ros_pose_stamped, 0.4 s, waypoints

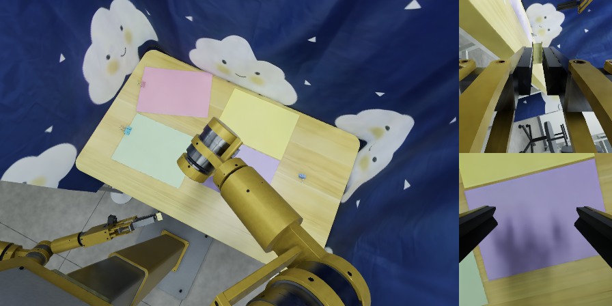R 491 -187 133, 31 -9 -95, -24 -97 2, 83. L 189 -2 30, 66 -75 0, -26 -23 94, 11. Camera 333 -240 893, 22 10 -97, 43 -90 1
right_pose: {position: {x: 0.4907, y: -0.1871, z: 0.1329}, orientation: {x: 0.979, y: -0.117, z: 0.162, w: 0.028}}
right_gripper: {position: 0.0830}
left_pose: {position: {x: 0.1886, y: -0.0018, z: 0.0302}, orientation: {x: 0.695, y: 0.131, z: 0.362, w: 0.608}}
left_gripper: {position: 0.0112}

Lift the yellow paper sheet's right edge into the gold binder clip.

right_pose: {position: {x: 0.6192, y: -0.2272, z: 0.0465}, orientation: {x: 0.978, y: -0.058, z: 0.200, w: 0.014}}
right_gripper: {position: 0.0837}
left_pose: {position: {x: 0.1885, y: -0.0017, z: 0.0303}, orientation: {x: 0.695, y: 0.131, z: 0.361, w: 0.608}}
left_gripper: {position: 0.0050}
